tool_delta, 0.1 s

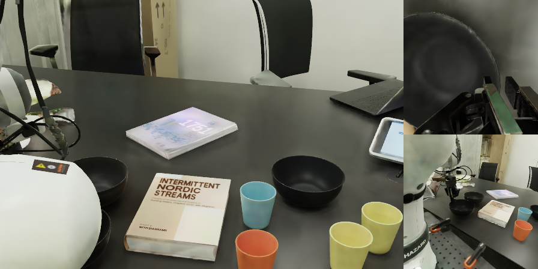R -344 554 752, 19 98 -6, -94 20 29, 23. Camera 621, 0 43 90, 100 0 0

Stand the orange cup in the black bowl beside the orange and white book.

R500498491500500500501
